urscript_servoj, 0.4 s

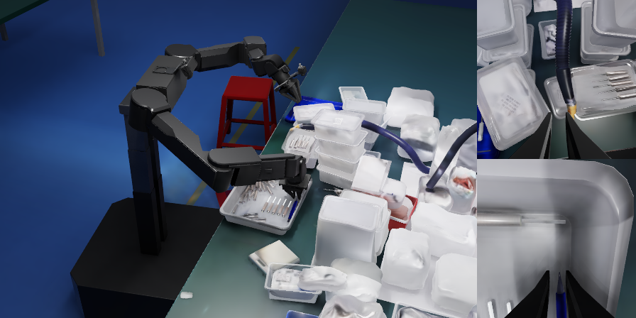R joints -77 35 91 -69 -66 42 58, 641 -176 15, 12 19 -97, 98 -18 8, 17. L joints 81 -45 -74 119 72 56 -69, 598 164 226, 64 -19 -75, -28 -96 0, 15. Torso joints 140. Base. Camera 732 -1753 1248, -16 81 -56, 98 19 0
servoj([-1.3415, 0.6105, 1.5850, -1.2065, -1.1446, 0.7343, 1.0072]) # right
rq_move(211) # right
servoj([1.4218, -0.7821, -1.2967, 2.0842, 1.2615, 0.9716, -1.2039]) # left
rq_move(217) # left
set_torso([0.140])
set_base([0.000, 0.000, 0.0000])

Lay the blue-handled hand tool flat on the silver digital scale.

servoj([-1.3432, 0.6149, 1.5870, -1.1931, -1.1350, 0.7982, 0.9624]) # right
rq_move(207) # right
set_base([0.000, 0.000, -0.0002])
